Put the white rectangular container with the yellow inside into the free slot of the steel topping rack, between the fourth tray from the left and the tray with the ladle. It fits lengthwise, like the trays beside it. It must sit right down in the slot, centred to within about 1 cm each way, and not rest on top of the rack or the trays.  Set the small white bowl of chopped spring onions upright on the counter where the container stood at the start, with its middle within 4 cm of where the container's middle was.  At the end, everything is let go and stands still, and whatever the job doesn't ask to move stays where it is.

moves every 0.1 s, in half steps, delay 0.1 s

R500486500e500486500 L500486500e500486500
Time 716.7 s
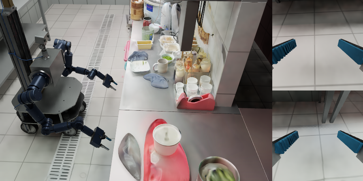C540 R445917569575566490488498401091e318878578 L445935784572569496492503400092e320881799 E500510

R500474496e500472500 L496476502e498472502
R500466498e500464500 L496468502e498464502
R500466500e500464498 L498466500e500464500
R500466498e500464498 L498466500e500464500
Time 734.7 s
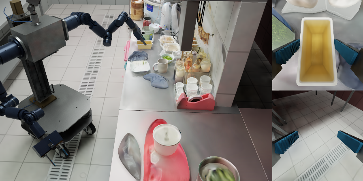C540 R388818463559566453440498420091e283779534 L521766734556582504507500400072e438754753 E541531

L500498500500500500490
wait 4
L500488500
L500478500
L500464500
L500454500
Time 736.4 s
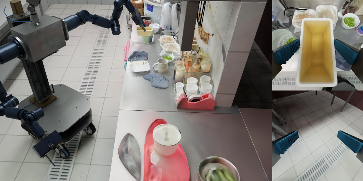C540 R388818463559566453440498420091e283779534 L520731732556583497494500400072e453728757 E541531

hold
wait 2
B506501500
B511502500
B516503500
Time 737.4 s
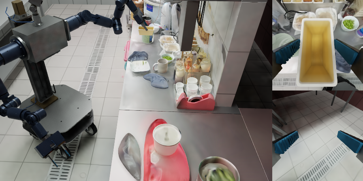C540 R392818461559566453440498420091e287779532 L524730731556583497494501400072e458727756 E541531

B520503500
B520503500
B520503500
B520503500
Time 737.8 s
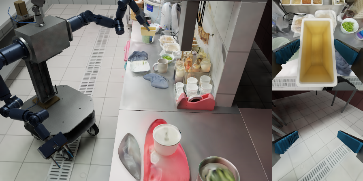C540 R396818459559566453440498420091e292779530 L529730729556583497494501400072e462727754 E541531

B520503500
B520503500
B520503500
B520503500
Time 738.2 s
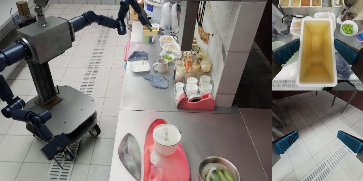C540 R401818458559566453440498420091e296779529 L533730727556583497494501400072e466727753 E541531

B520503500
B520503500
B520503500
B521503500
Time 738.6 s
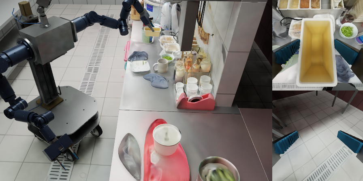C540 R405818456559566453440498420091e301779527 L538730726556583497494501400072e471727751 E541531

B521503500
B521503500
B520503500
B520503500
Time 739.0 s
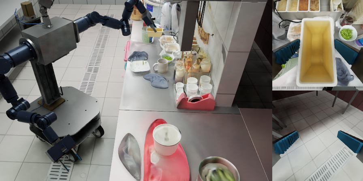C540 R410818454559566453440498420091e305779525 L542730724556583497494501400072e476727749 E541531

B520503500
B520503500
B520503500
B520503500
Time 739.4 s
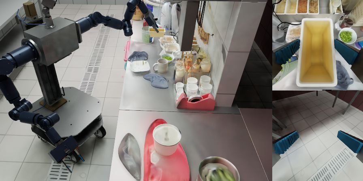C540 R414818452559566453440498420091e310779523 L547730722556583497494501400072e480727747 E541531

B520503500
B520503500
B520503500
B520503500
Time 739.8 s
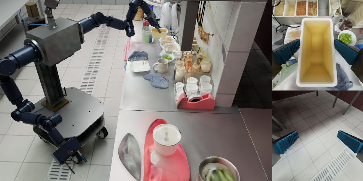C540 R419818450559566453440498420091e314779521 L551730720556583497494501400072e484727745 E541531

B521503500
B521503500
B521503500
B520503500
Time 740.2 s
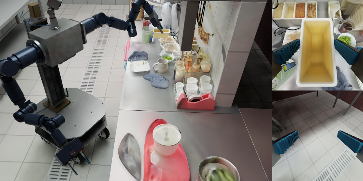C540 R424818449559566453440498420091e319779520 L556730718556583497494501400072e489727743 E541531

B520503500
B520503500
B520503500
B520503500
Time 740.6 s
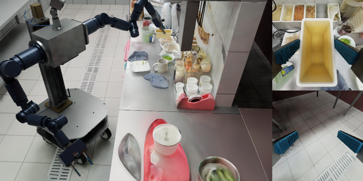C540 R428818447559566453440498420091e323779518 L560730716556583497494501400072e494727742 E541531

B520503500
B520503500
B520503500
B520503501
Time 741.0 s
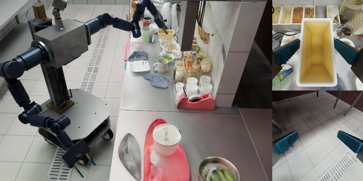C540 R432818445559566453440498420091e328779516 L565730715556583497494501400072e498727740 E541531

B521503500
B516502500
B511501500
B506500500
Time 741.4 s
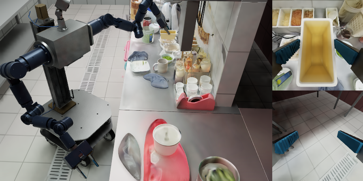C540 R437818443559566453440498420091e332779514 L569730713556583497494501400072e502727738 E541531

hold
hold
hold
L527504497
L553508494
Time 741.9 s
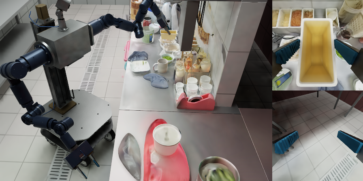C540 R437818443559566453440498420091e333779514 L571731712556583497494501400072e503726738 E541531

L582512491500498500490
L604514490
L614514489
L612514489500498498490
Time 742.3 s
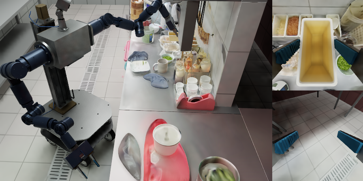C540 R438818443559566454440498420091e333779514 L589734711555583498495501400072e506721735 E541531

L592514488
L572518490
L560518487
L556522484
